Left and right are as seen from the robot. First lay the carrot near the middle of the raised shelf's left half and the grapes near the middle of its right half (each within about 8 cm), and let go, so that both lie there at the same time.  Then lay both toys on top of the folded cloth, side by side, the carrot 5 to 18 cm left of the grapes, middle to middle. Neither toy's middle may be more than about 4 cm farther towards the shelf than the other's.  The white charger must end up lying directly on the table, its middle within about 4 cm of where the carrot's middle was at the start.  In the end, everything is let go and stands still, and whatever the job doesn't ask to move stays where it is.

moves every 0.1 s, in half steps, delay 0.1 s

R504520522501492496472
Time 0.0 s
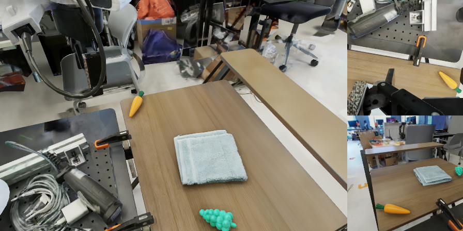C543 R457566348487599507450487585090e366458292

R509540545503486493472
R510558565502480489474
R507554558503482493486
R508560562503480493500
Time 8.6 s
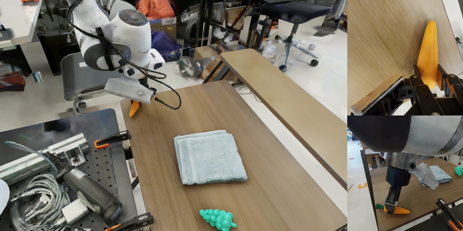C543 R467630409488596524403483520026e437476339

R498500498500500502475
R498500498500500500475
hold
hold
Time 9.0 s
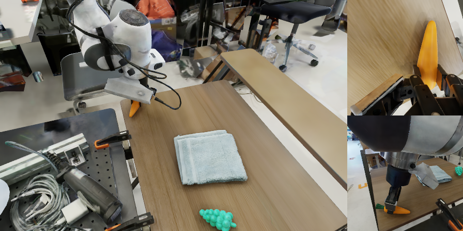C543 R467630409488596524404483520026e436476339

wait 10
R512468500
R529436501500502500490
R566412504500508498490
R601392507499514496490
R617400504497516494490
R616416502495516495490
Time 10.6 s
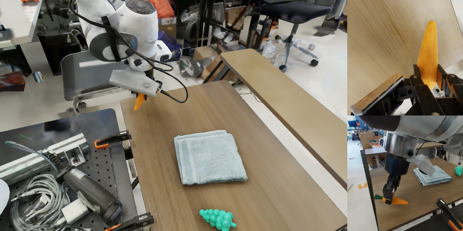C543 R474622411490596526404484523026e434473337

R608434502495516495490
R576456502495512497490
R572462505495512497490
R578464505493512497490
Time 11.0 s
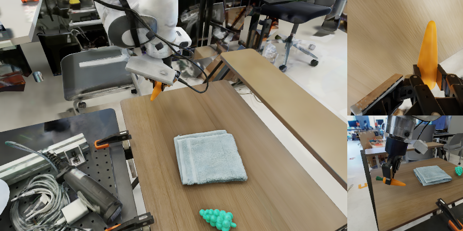C543 R489613411494596526406486531026e433471335

R593460507493514495490
R577468508493510497490
R583470509495512497490
R587472510493514497490
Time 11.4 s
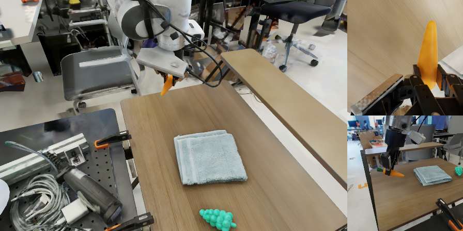C543 R498608411497597526408487536026e433472335

R600470510493516495490
R581478509493512495490
R585476508493512495490
R589474510493514495490
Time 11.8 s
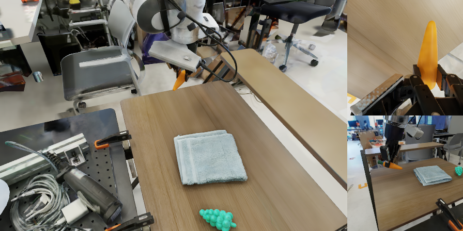C543 R509604412500597525410489543026e435473335

R602470509493516495490
R585474508493512495490
R587474508493512495490
R591474507491514496490
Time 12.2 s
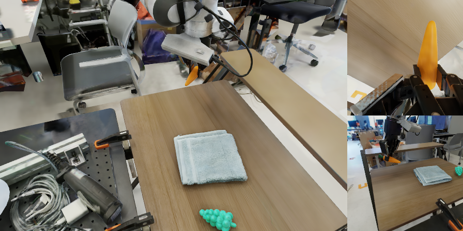C543 R521600413503597524413491549026e438476337

R602468509491516496490
R585474508491512496490
R589472508493512495490
R593472507491514496490
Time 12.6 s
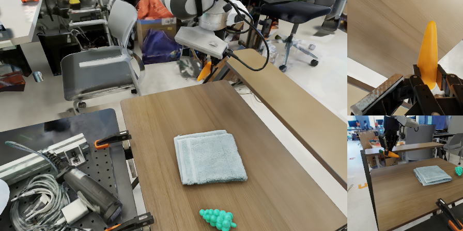C543 R530596414506597523416492554026e441479338

R605468507491516494490
R587474506491512496490
R591474507491512496490
R595476508491514496490
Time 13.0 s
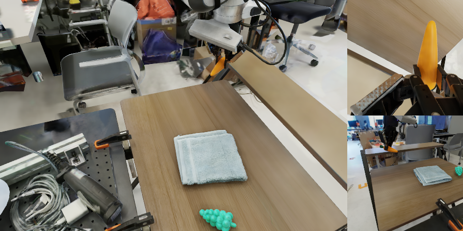C543 R541593414508597522420493559026e444484340

R607472508491514494490
R589478506491512494490
R595488506491512494490
R595496506491512494490
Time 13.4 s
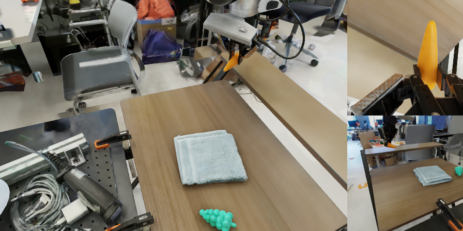C543 R552590415510597521423495564026e448490342

R599498506491512494490
R591500505491510494490
R576512504491508496490
R560520503491506496490
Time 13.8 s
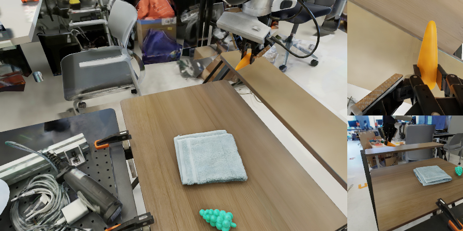C543 R563591416512598519426496567026e454501345

R547522501493504495490
R538520499493504495490
R532514498493502495490
R528508497493502495490
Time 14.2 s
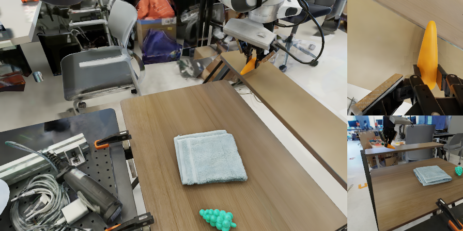C543 R567595417512598519427496568026e456509346

R526504495493502495490
R523504494493502495490
R523504494491502496490
R519498492491502496490
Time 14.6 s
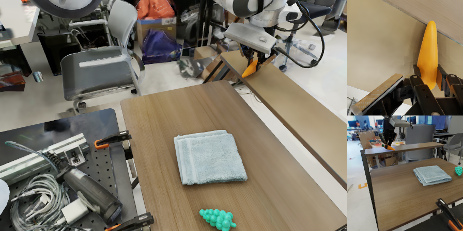C543 R568598418512597519427496568026e458512346

R517498493491502496490
R515498491493502495490
R514498489491502498490
R512498490491502498490
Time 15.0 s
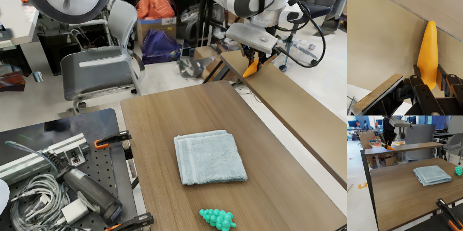C543 R569598418513597519427497568026e458514346

R512498490491504498490
R511498492493502497490
R507498495
R504498499
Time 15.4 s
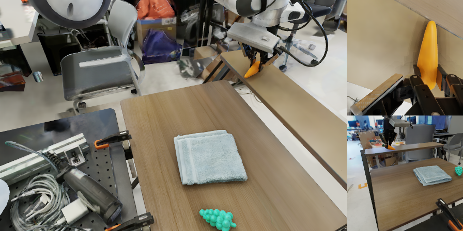C543 R571598416513598516427499569026e458516347

hold
hold
hold
hold
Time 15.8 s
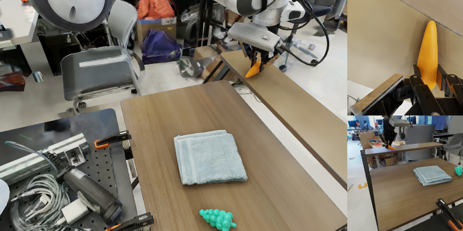C543 R571598417514598515427500569026e459517347

hold
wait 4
R498496498502500500540
R498496498502500500540
R498496498502500500540
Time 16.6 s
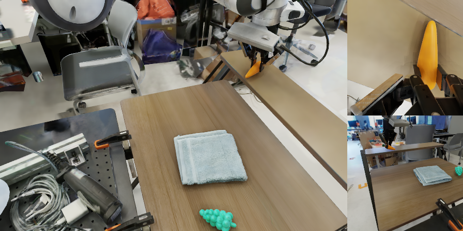C543 R571598417514598515427500569031e458517347

R498496498502500500530
R494462489502500500520
R490430478500500500510
R479422451500506500500
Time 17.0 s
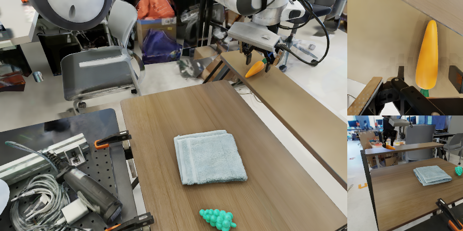C543 R571596417515598515428500569066e458515347

R466426429500512502500
R455442413501518504500
R445472403499522504500
R438494400501524504500
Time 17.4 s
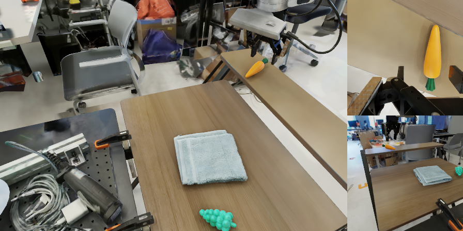C543 R571586409517598514432501573066e455503343

R434510400501526504500
R443512427503518504500
R444514429503520504500
R446516429504522501500
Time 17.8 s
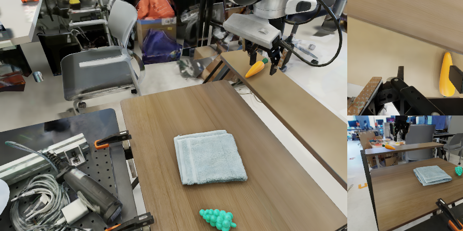C543 R565587394517598511441501581066e450489339

R446520421504526501500
R454514440504520501500
R454514438504522501500
R453514436504524499500
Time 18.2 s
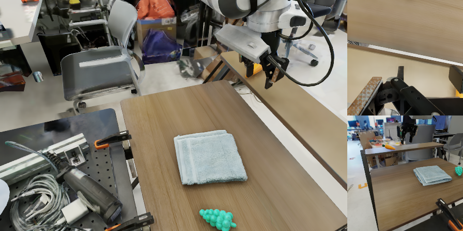C543 R561590384518598509450501586066e447484336

R451516426504528499500
R459512445502522500500
R459512443502522500500
R459512443504526499500
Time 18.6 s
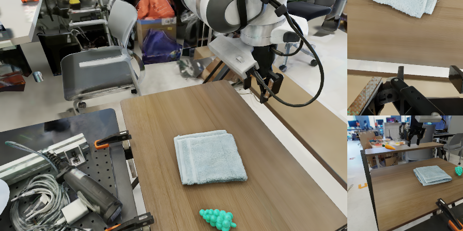C543 R556594373519598507461501592066e444479333

R456516431504528499500
R464510448504522499500
R463510446504522497500
R463512444504526497500
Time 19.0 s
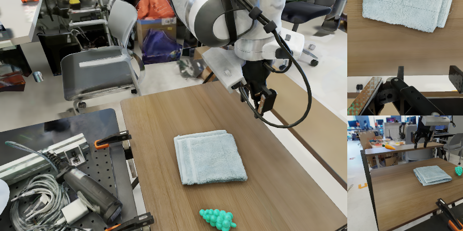C543 R552597363519598504472501596066e441476331

R459516433504530497500
R466510449504522499500
R466510447504522499500
R467510445504524497500
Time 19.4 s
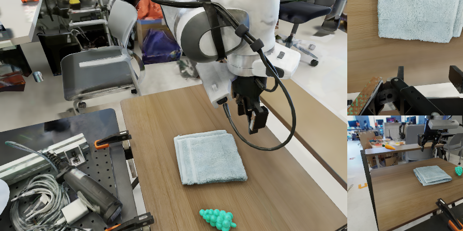C543 R547601351520598501486501599066e439473329

R465514433504528497500
R472510450504522497500
R470512449504522497500
R470512447504524497500
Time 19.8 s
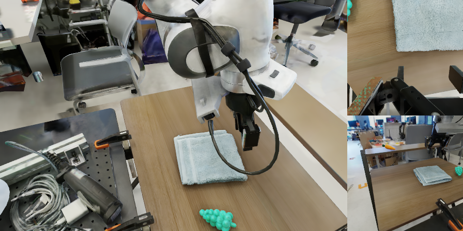C543 R543604342520598499497501600066e438472327

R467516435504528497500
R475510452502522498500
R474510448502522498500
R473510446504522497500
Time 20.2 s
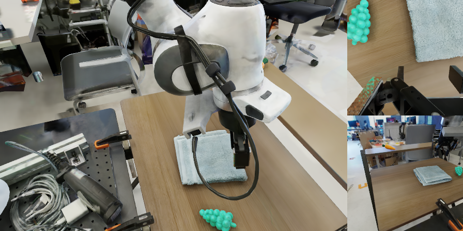C543 R539607331520598497510502600066e437471326

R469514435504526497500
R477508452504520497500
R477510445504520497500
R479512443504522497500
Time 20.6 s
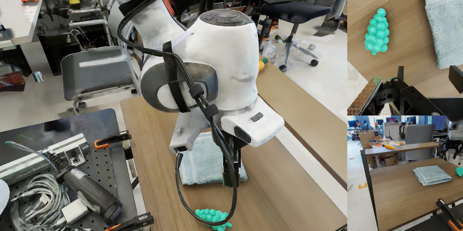C543 R534611322519598494521502598066e437470324

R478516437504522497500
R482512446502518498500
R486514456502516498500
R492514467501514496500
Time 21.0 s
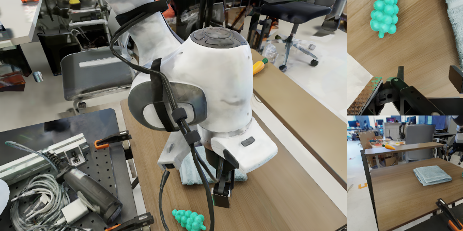C543 R530614312518598493531501595066e438470322

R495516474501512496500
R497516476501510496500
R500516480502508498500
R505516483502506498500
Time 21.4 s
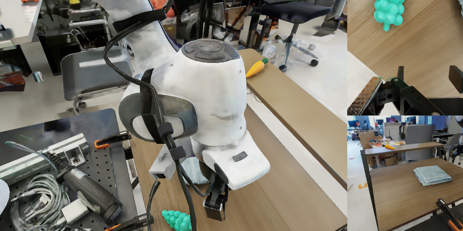C543 R527616307518598492537501593066e438470321

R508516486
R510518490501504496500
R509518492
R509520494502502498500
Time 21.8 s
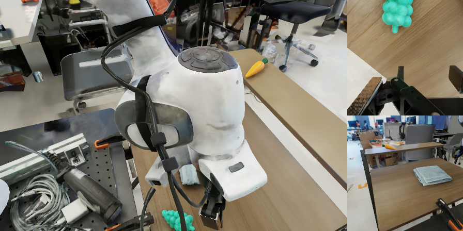C543 R526617303518598491541501591066e439470320

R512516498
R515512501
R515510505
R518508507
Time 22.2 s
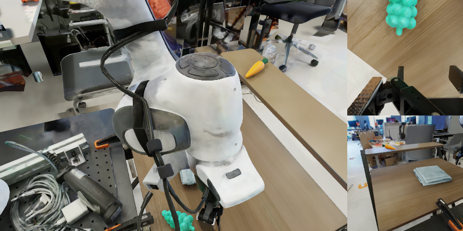C543 R525618302517598491542501591066e439471320

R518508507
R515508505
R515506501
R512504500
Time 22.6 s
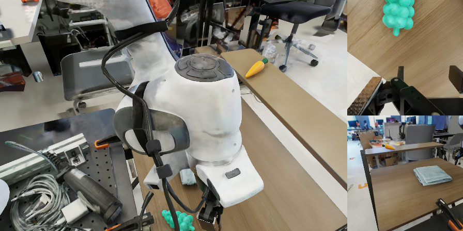C543 R526619303518598492541500591066e440471320

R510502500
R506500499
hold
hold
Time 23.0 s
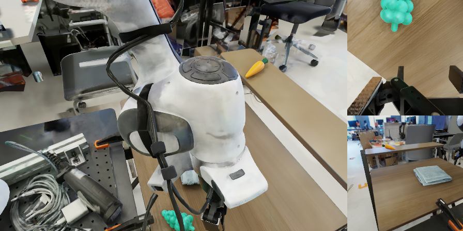C543 R528619303519598492541500591066e441472320

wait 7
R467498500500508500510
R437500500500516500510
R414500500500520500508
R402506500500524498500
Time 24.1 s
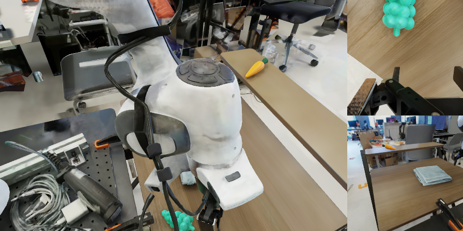C543 R525621302518598491543500590076e441472320

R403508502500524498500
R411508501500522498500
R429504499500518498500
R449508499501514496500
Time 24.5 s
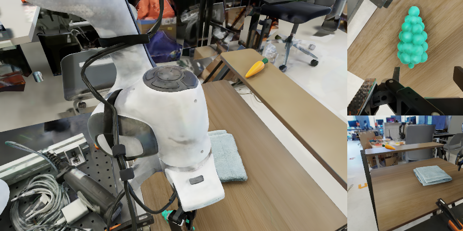C543 R513624302516598489552501586076e439471322

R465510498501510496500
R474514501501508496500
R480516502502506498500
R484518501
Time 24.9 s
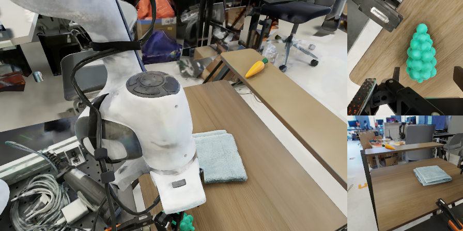C543 R508626302516598488554501584076e439471322

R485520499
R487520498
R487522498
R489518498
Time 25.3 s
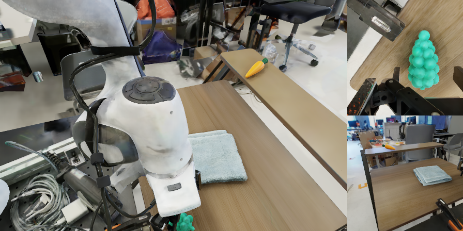C543 R506629302516598489555500583076e440472321

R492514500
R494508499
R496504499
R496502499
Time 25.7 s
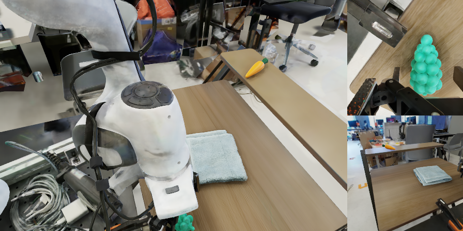C543 R505630302516598489555500583076e442473321

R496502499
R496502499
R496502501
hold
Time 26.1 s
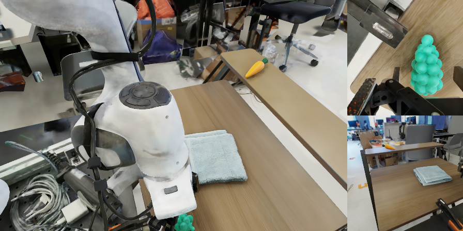C543 R505630302517598489556500583076e442473321

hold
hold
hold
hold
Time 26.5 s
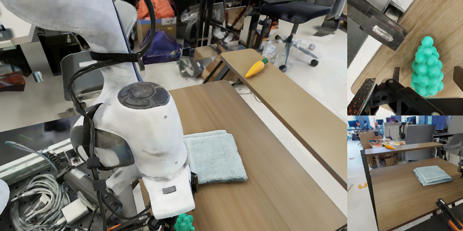C543 R505631302517598488556500583076e442473321

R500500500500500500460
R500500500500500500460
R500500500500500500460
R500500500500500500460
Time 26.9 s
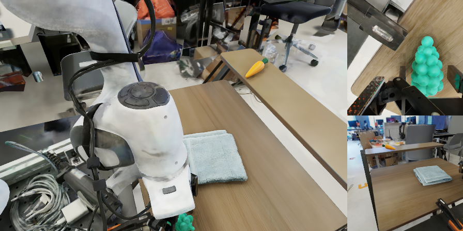C543 R505631302517598488556500583057e442473321

R500500500500500500460
R500500500500500500460
R500500500500500500460
R500500500500500500460
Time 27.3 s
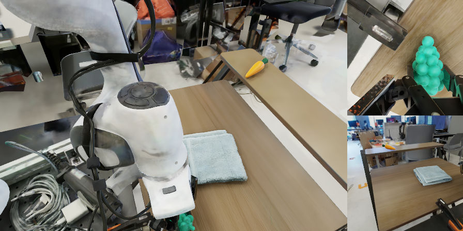C543 R505631302517598488556500583043e442473321

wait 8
R515466505
R529434513
R566408528500496500490
R597392549502492502490
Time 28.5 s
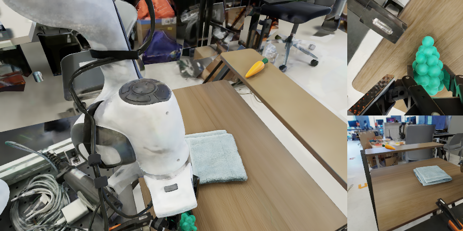C543 R507628302518598487556501583043e440472323

R604404556504490501490
R601420548503492504490
R592438535501492504490
R569458520501494504490
